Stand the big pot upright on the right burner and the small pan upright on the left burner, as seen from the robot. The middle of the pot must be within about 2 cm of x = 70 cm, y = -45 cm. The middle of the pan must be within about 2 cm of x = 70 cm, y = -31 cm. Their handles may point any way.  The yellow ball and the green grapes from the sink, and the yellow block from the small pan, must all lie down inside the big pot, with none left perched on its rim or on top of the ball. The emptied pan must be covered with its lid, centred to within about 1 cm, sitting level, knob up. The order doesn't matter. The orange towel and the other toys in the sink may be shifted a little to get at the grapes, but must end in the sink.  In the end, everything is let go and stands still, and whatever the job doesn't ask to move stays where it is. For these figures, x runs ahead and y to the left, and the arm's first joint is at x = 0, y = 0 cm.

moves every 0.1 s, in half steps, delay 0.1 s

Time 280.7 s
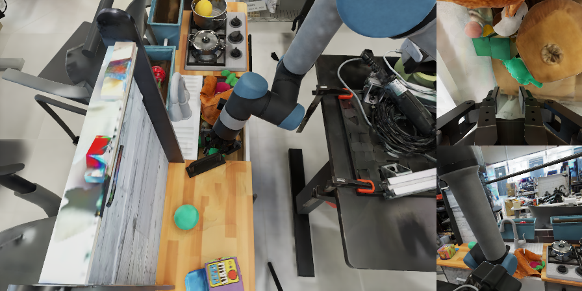C564 R498702345462590479591532473022

R478510543517574512483
R479520540517564512488
R482526530515550511500
R484530524512538508500
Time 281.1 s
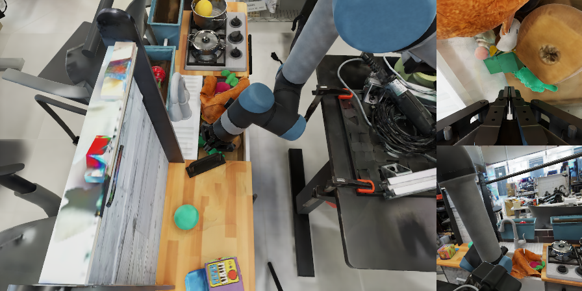C564 R495701351454589499576539449002

R489532515510526503500
R493532510506518500500
R496526505504510499500
R499520502
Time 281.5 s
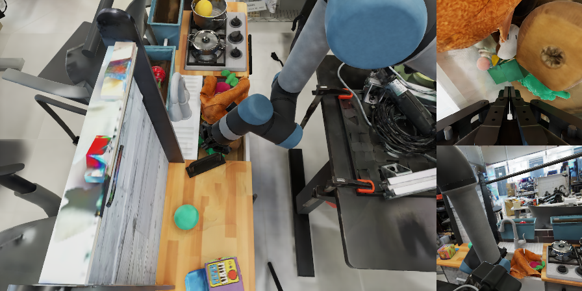C564 R493704354452587509568544441001

R503516499
R503512497
R503510497
R503508497
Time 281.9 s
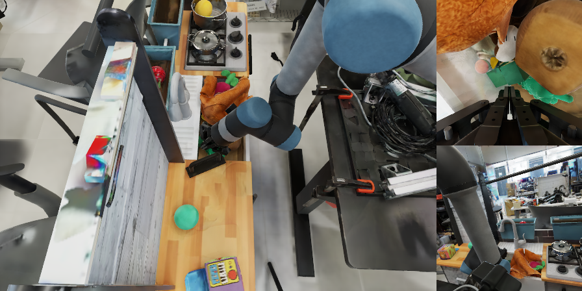C564 R493706354452587511567544441001

R503504499
hold
hold
hold
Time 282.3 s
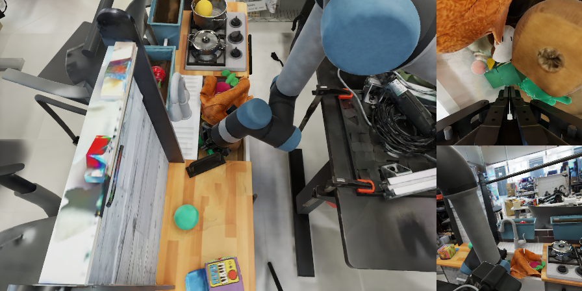C564 R493707354453587511567544441001

hold
R505500497504494495499
R512502495508488488499
R517502493508484482499
R520500490507484477499
R523498488501486475499
R523496486498490474499
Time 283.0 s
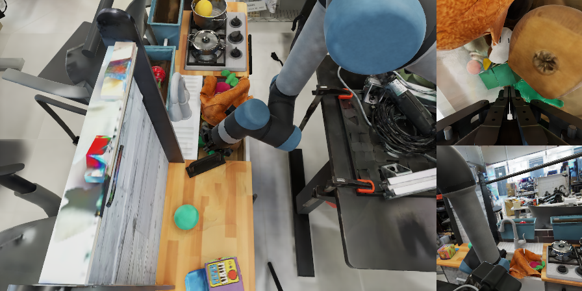C564 R495708353458590511573541446001

R523496486493492475499
R524496484491496474499
R517496486491498481499
R511496491494498486499
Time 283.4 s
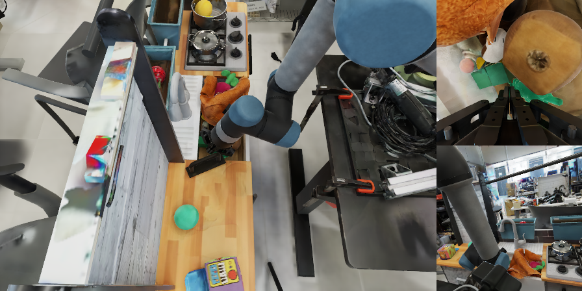C564 R498708351467594508579532448001

R508496496497500491499
R503498499
R502498501
hold
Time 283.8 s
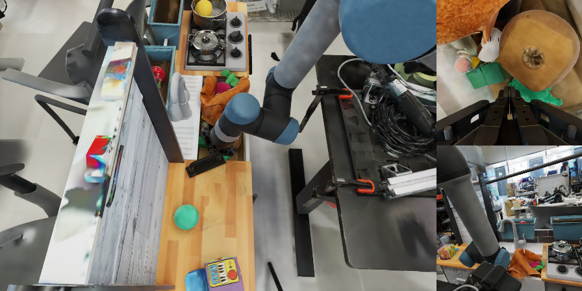C564 R499708350472596506581527447001

hold
hold
R498486499497496501514
R498476499495492503500
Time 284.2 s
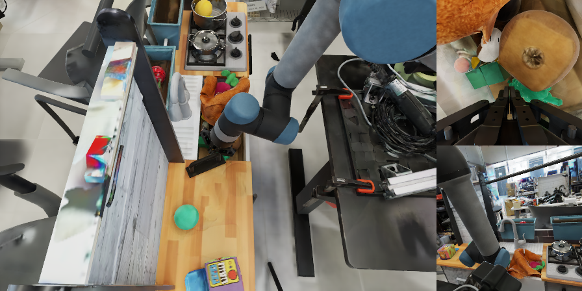C564 R499708350472596506581527447001

R502466494492482500515
R507460492489472494515
R515460486486458485525
R522462482484446478521
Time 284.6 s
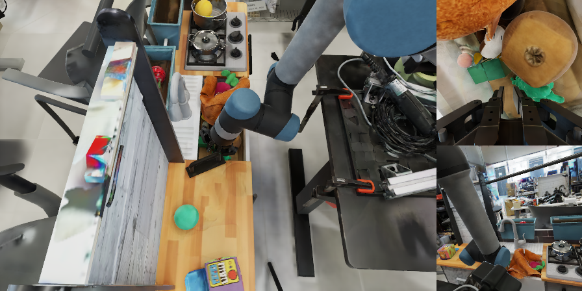C564 R499705349473596501584525452015

R529472480484436472536
R534482477484430470536
R533494481488436471530
R531504482491444474521
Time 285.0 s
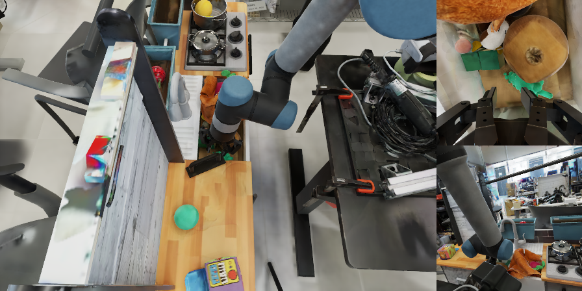C564 R503702347484598490596512473041

R524510489494456479511
R519514491497468482505
R512510495499480489500
R507508498500488494500
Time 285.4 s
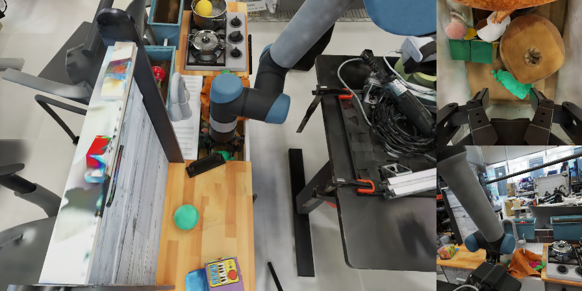C564 R506704345497599485600502493057

R504506499499494496500
hold
hold
hold
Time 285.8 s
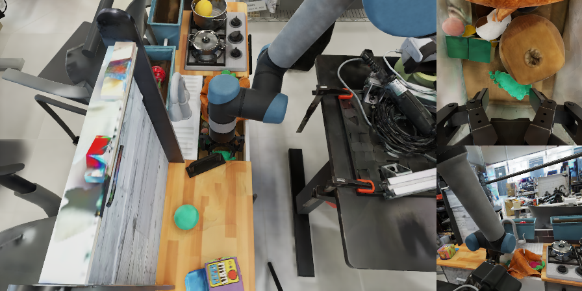C564 R507704345499599484600500496057

hold
hold
hold
hold
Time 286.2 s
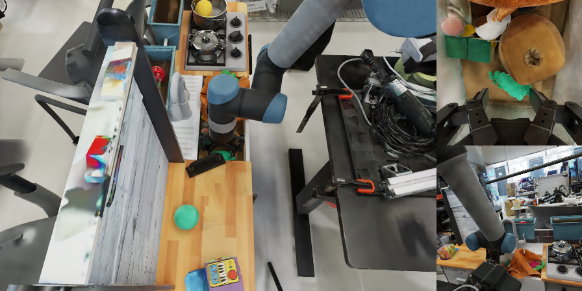C564 R507705345500599484600500497057

R500490500
R499478502
R489472503494516513482
R478464504489532522482
R467470506482550532462
R458476506477564539462
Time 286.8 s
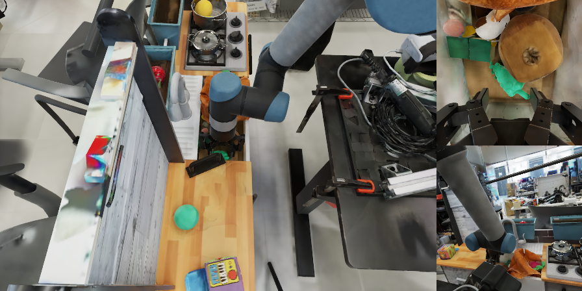C564 R506703345496598482600503491051

R455490505475572540460
R455504505470574541464
R462518501475564534472
R469526499479552527481
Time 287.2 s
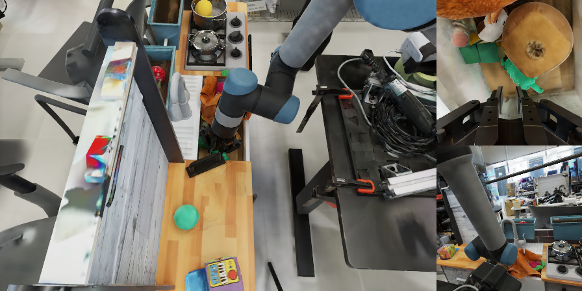C564 R501701345474594477592516463014

R478530497484536518491
R484534497491524510500
R489532496494516505500
R492532498498508499500
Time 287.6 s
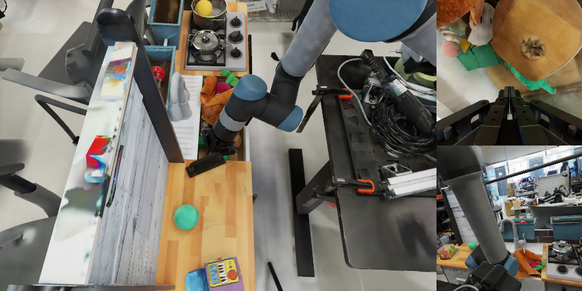C564 R498705345462589476582521447001

R494522498
R496514499
R498508499
R498504499
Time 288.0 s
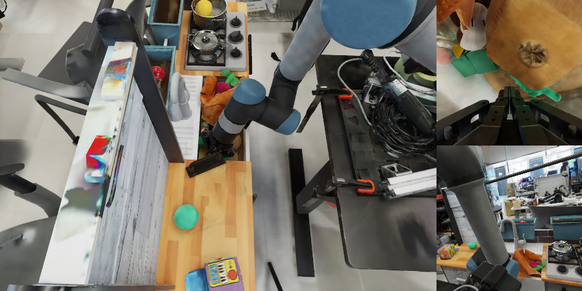C564 R497708345462589476581520444001

hold
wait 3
R502486501
R504472501501498503499
R509460505507490498499
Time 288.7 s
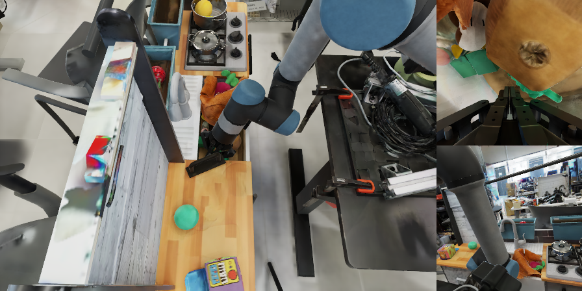C564 R497709345462589477581520444001

R513450506510482495499
R518448508518468489514
R525446508524458482510
R531454508527446475532
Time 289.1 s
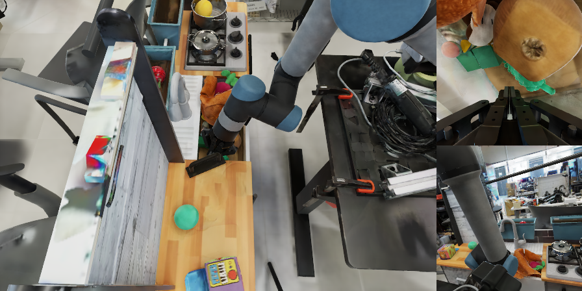C564 R499704345466591478585520451001

R536462505529438469532
R539474504525436466540
R537484501522436465540
R534494500515446467538
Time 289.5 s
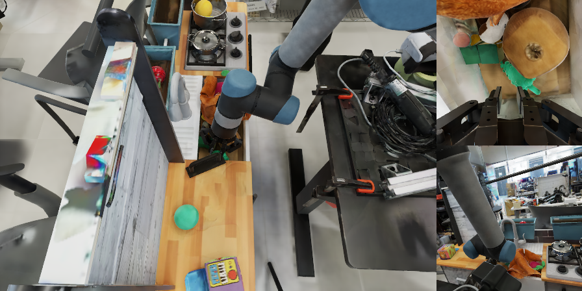C564 R503701345482597482596513474028

R528502498511456472527
R520502498506470481516
R511500499504482489508
R502496501502490494500
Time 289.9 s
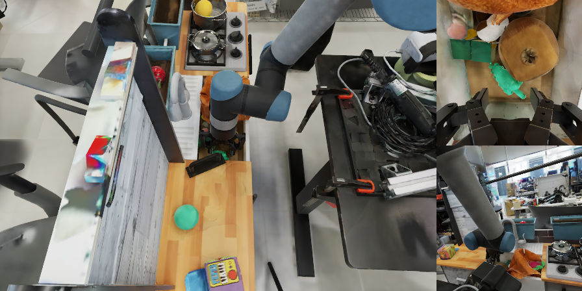C564 R507701345498599485600501494059

R499494502
R497494501
R496494501
R496494501
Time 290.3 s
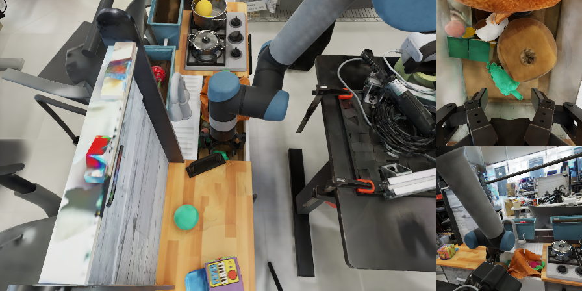C564 R508702345500599485600499497060

R496494501
R496494501
R497496501
hold
